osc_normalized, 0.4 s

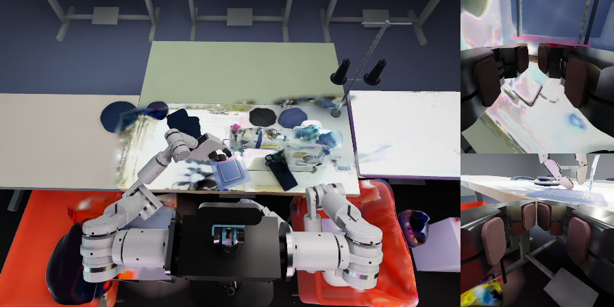R 302 -39 3, 69 72 -10, 72 -69 0, 17. L 559 37 21, 21 -50 -84, -31 78 -54, 26. Camera -129 -10 1393, 46 2 -89, 2 -100 -1

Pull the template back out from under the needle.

[0.004, 0.004, -0.001, 0.000, 0.000, 0.000, 0.66, -0.047, -0.013, -0.002, 0.000, 0.000, 0.000, 0.49]
